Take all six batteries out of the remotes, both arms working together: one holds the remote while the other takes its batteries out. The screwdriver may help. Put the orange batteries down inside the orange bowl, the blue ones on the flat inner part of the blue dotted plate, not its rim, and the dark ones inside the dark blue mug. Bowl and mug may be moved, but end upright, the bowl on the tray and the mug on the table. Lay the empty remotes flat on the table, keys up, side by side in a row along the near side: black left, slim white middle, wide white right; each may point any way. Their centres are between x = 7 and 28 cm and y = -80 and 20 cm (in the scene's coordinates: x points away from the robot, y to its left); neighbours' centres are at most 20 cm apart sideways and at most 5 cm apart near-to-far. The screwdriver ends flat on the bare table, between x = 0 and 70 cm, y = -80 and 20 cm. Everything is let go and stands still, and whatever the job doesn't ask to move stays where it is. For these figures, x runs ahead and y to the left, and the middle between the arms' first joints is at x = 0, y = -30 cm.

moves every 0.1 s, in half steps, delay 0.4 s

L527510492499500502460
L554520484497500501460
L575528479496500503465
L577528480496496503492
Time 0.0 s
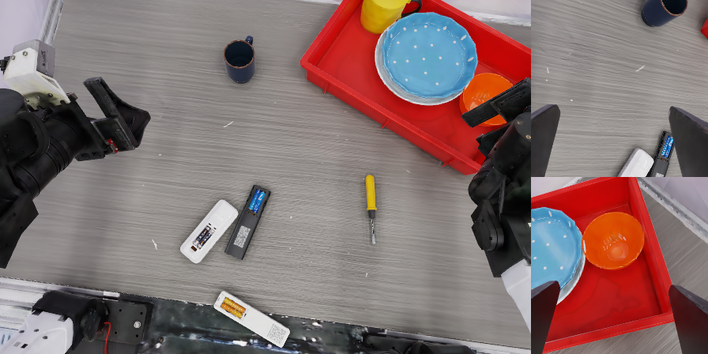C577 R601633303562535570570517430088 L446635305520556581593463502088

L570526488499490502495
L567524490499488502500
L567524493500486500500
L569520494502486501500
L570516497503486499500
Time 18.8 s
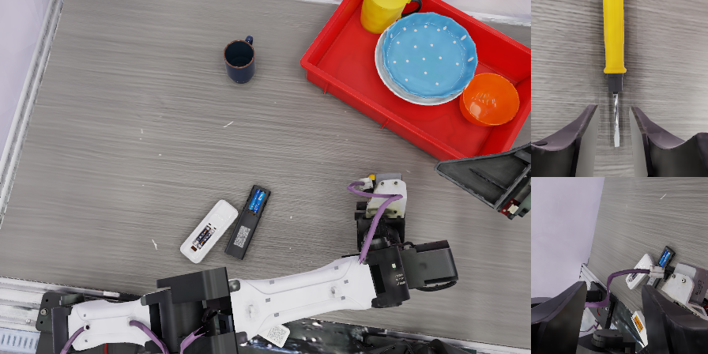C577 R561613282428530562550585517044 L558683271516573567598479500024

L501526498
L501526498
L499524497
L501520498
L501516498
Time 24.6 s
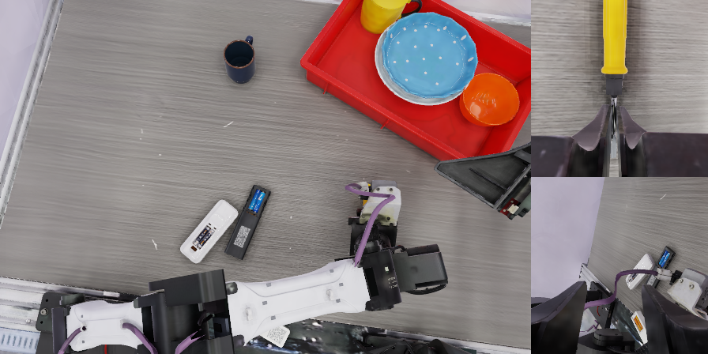C577 R561613282428530562550585517044 L553685266517580558599485493003

L524348547522506460498
L528356549522500460498
L541368550524496460498
L529360547525504459498
L516356545525506459498
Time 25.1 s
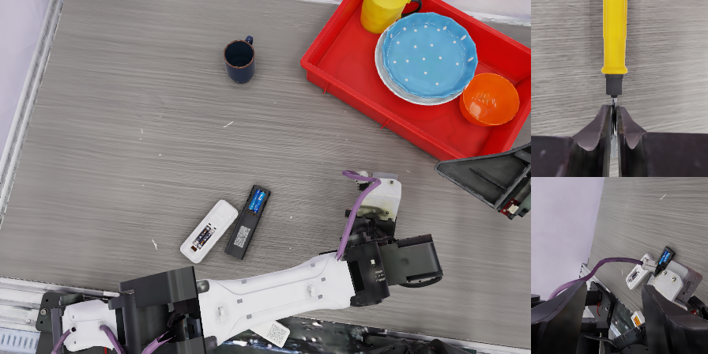C577 R561613282428530562550585517044 L551679266524581554597482484003

L516356545524504460498
L532352549523498458498
L542366548524494460498
L522362544525502459498
L503340545527512453498
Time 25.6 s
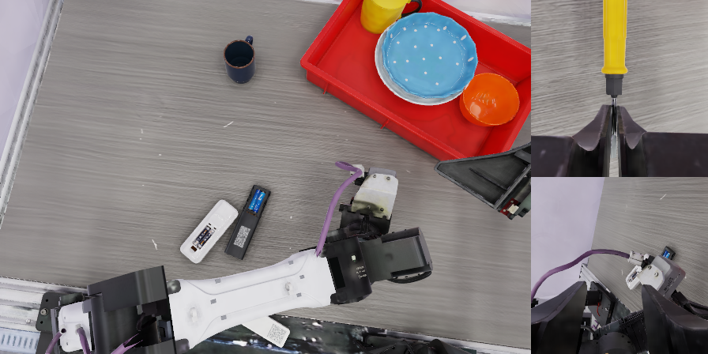C577 R561613282428530562550585517044 L549674266531579552595478477003

L502342547527510453498
L518338551527504453498
L541354550526496455498
L534378541524496460498
L507368538530506457498
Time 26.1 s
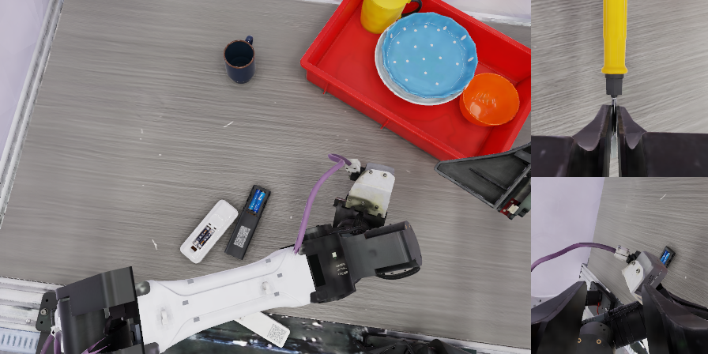C577 R561613282428530562550585517044 L546669266539578550591474469003

L486346538537516452498
L490342540536512451498
L517332548534502450498
L541350547530496453498
L534382541525492461498
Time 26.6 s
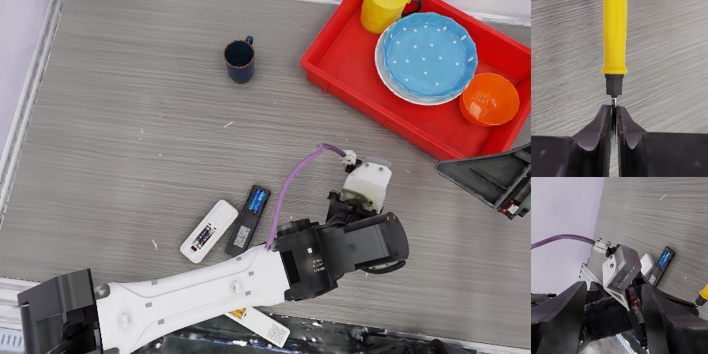C577 R561613282428530562550585517044 L544664267548574548587469461003

L505376537529502459498
L480362532537512452498
R480518491505498507500 L461360526545518450498
R459538480511494513500 L460356524549520447498
R457542479511494513500 L485368524544516451498
